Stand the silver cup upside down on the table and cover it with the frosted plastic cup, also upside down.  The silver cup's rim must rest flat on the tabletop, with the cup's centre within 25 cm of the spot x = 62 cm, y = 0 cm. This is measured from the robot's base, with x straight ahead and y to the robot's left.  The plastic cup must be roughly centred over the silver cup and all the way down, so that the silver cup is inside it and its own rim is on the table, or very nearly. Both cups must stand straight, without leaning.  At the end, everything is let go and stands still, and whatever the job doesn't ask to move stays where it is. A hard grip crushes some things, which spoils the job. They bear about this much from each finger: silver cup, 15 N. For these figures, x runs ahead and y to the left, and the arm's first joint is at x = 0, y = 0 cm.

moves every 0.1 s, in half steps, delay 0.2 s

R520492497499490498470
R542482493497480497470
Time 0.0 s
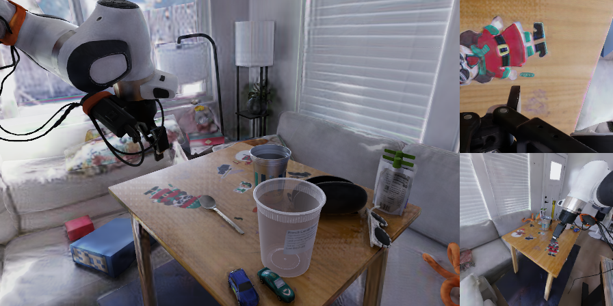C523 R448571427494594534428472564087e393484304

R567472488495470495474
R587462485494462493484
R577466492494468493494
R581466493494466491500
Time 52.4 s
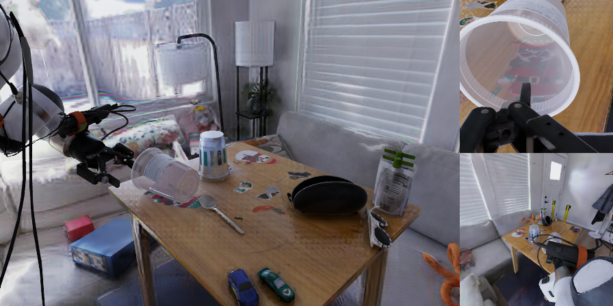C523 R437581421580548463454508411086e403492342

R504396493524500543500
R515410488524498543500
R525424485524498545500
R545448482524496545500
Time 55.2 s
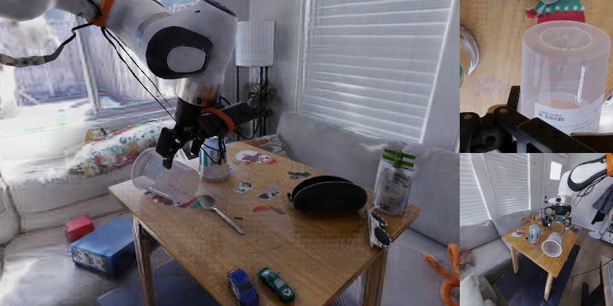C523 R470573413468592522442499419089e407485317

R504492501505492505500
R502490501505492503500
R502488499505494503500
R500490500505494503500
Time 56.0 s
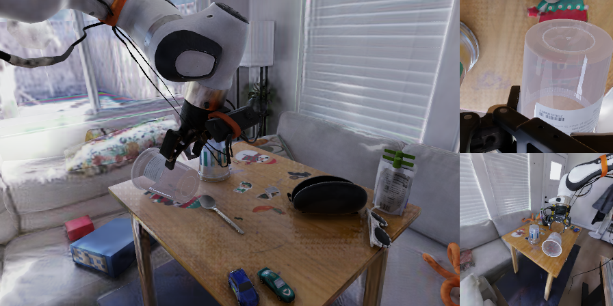C523 R471573413465590524444500417089e409485317

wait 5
R495512503
R489526505500502500500
R484538508
R482544511
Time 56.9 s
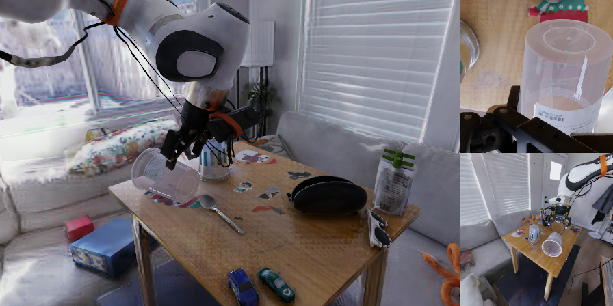C523 R471573413464590524445500417089e409485318

R482542511
R484538510
R487532507
R489528507
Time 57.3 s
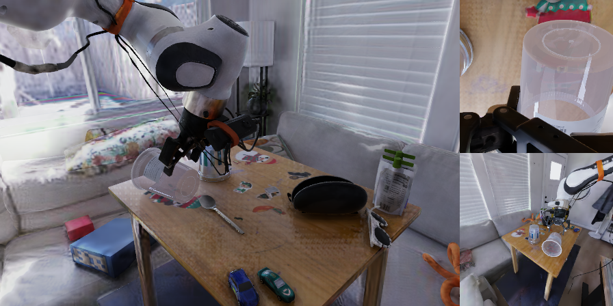C523 R468578415463590523445498417089e410485319

R489526507
R489524507
R489526507
R491522504
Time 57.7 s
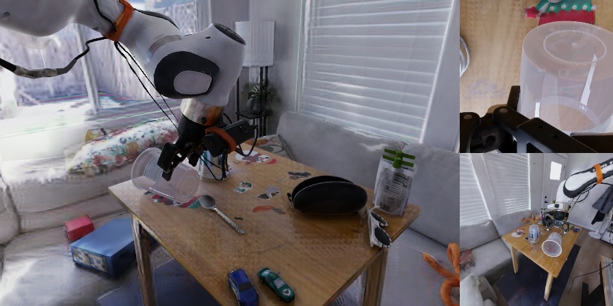C523 R467581415463590523445498417089e410486319

R495516503
R497512503
R497510503
R497508503
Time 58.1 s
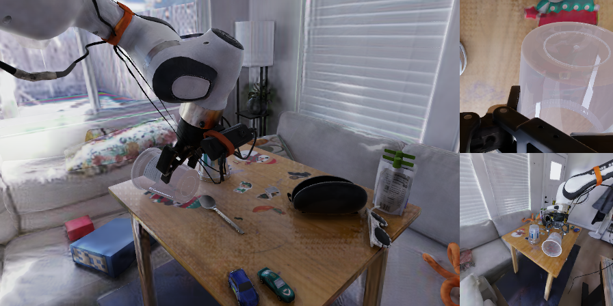C523 R467583416462590523445498417089e410486320

R497508503
R496508501
R496504499
R495500497
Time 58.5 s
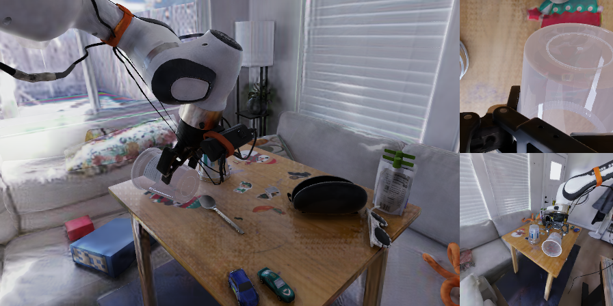C523 R467584416464590524444499417089e410486320

R497496497
R497494497
R499494496
R499496498
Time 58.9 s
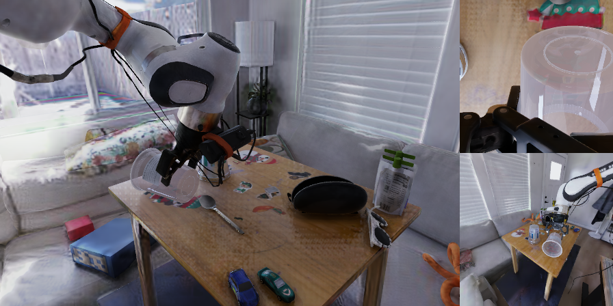C523 R466584416464590524444500417089e410486319

hold
hold
hold
hold
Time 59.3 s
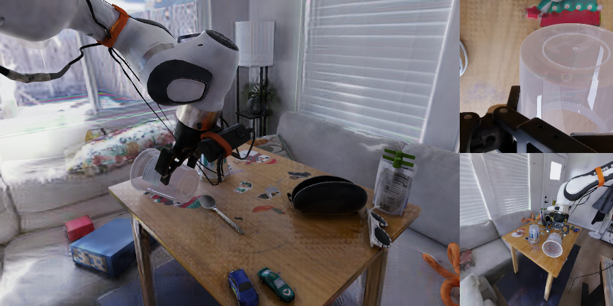C523 R466584416465590524444500417089e409485319

R500500500500502500471
R502500499500502500471
R500500500500502500474
R500502500498502501475
R502482499498502499475
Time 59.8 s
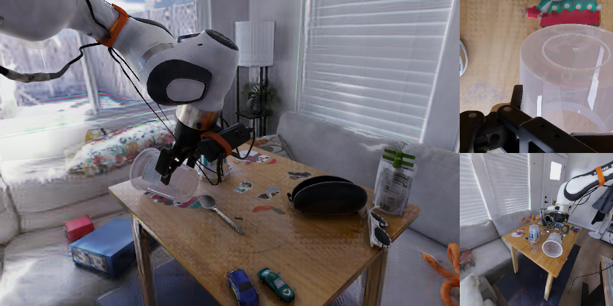C523 R466584416465590524444500417085e409485318

R502464499497500497490
R502442501491500488490
R502422499485498481490
R499412498476498471490
R499410498469496463490
R501412498466496459490
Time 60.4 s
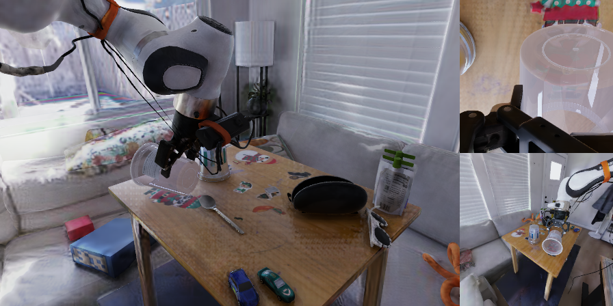C523 R467576416472594521445502417085e406485317

R503414497466498457490
R508418498467498455490
R512420497467500455490
R514422498467500455490
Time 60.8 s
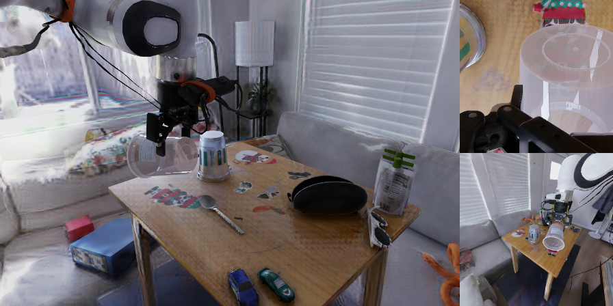C523 R466564417493600506449502414085e402484315

R515424500467500455490
R517426502469500452490
R518428506469500452490
R521432509471502452490
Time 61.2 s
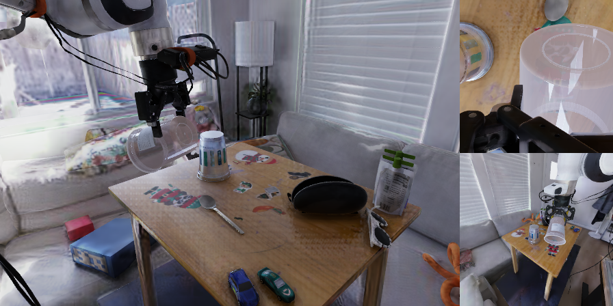C523 R466553417517598492452501412085e399484315

R523434515471502452490
R523436517473502451490
R524436519473502451490
R523436523475502451490
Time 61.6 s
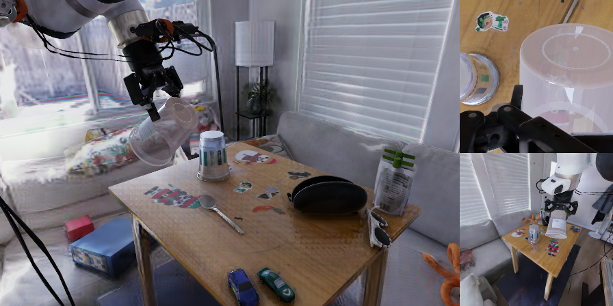C523 R467544417541589480455501411085e398484318

R523438525475502451490
R526448536476504450490
R527458549476504450490
R531474564478504450490
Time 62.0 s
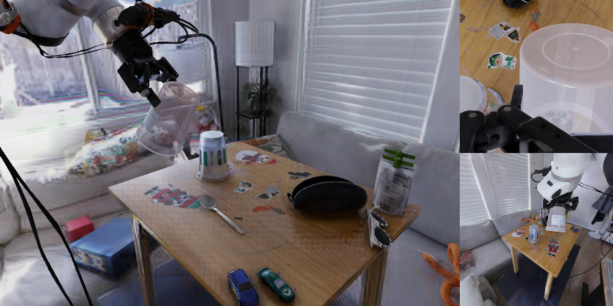C523 R469536420564571470459499409085e400486324

R535484576480502449490
R538494589481504453490
R538498597484504457490
R536500598491506467490
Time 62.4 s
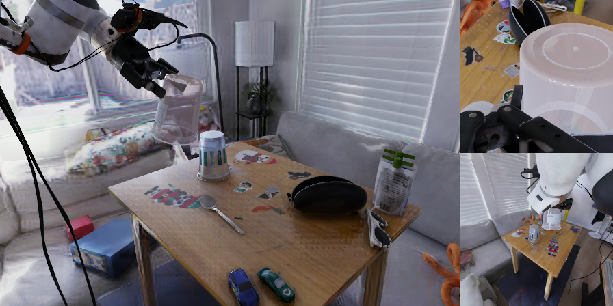C523 R472534428578552466462498408085e403488333

R534502590496508476490
R531498577500508484490
R527494563501510487490
R520490544501510489490
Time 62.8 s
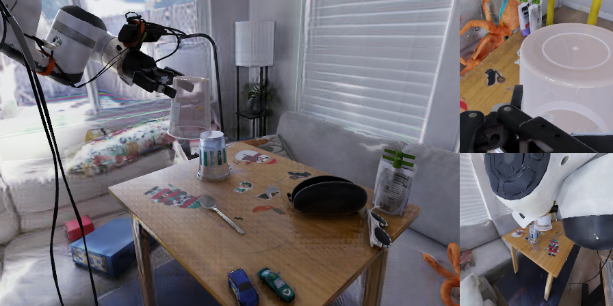C523 R476536440585539465463497407085e408494346

R518488537502508491490
R516488531502508491490
R518486528502508491490
R517488525500508492490
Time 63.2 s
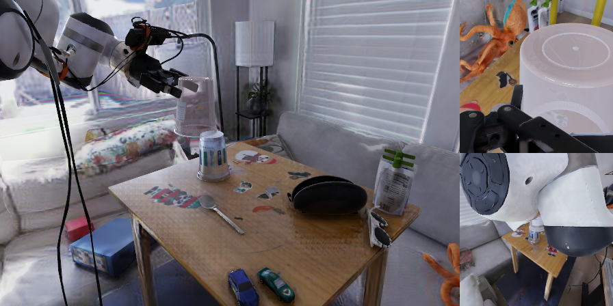C523 R477537446586538465463498407085e410498353

R517488525500508492490
R517490525500506492490
R516490523498506492490
R515488517498506494490
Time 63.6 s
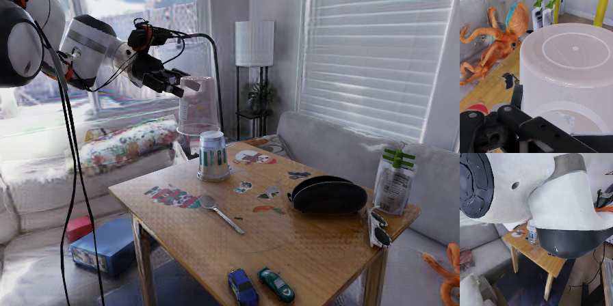C523 R478538449586537465462499407085e410500355

R513486511498506494490
R512484505498506494490
R511482503498506494490
R511482501498506494490
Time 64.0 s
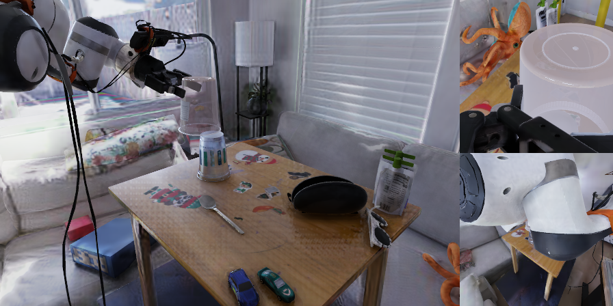C523 R478538451586537465462499407085e411502357

R511484501498506494490
R509488504498506494490
R507494504
R503498503
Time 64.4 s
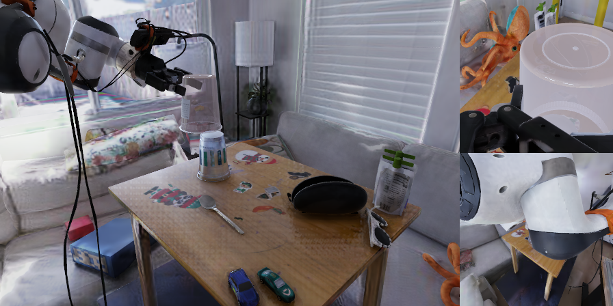C523 R480536451586534463460500408085e411503359

hold
hold
hold
hold
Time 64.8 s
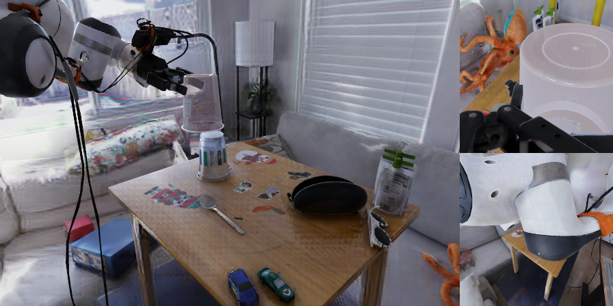C523 R480536451586534462459500409085e411504360

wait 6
R511510493502500499490
R522520488503500497490
R531540484
R537558484507498496490
R530580488510498497490
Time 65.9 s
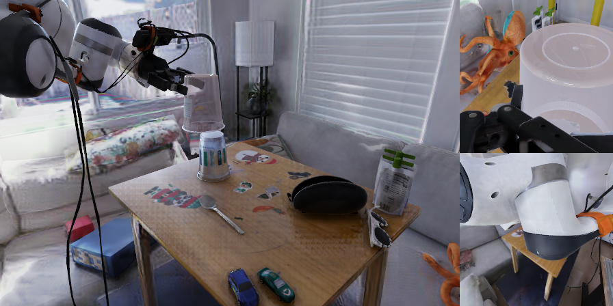C523 R481538450586533461459499409085e411504360

R522594488510498497490
R510602491508498498490
R504606493508498500490
R501582498509498502490
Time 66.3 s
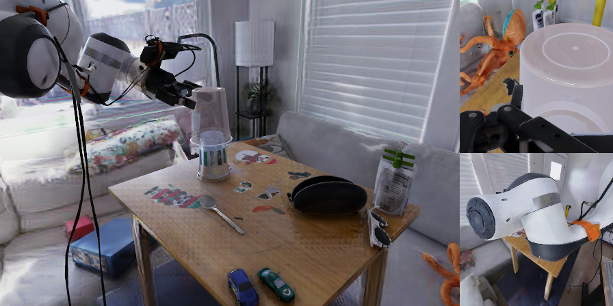C523 R485548449587531461459500409085e413505360

R501578498509500502490
R502572499509500502490
R502562499509500504490
R502560501509500504490
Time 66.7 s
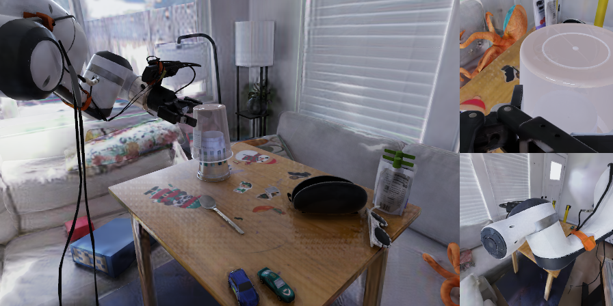C523 R485559449587531462460500408085e414505361

R502556501509502504490
R502554501509502504490
R502544501509502504490
R502542501509500504490
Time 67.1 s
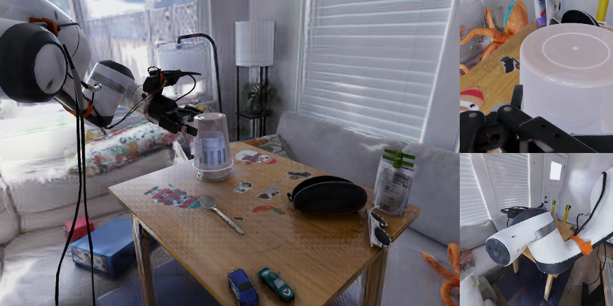C523 R485565449587531462460501408085e414507362

R502538499509500504490
R502538499509500502490
R502538499507502502490
R502538499507502502490
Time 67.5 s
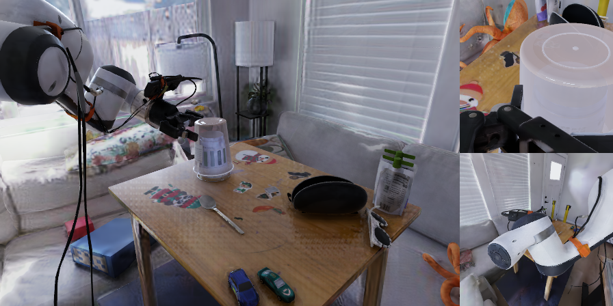C523 R485567449587531462460501408085e415507363

R502538501507502504490
R501532502509502504490
R501526502509500504490
R501522502509500504490
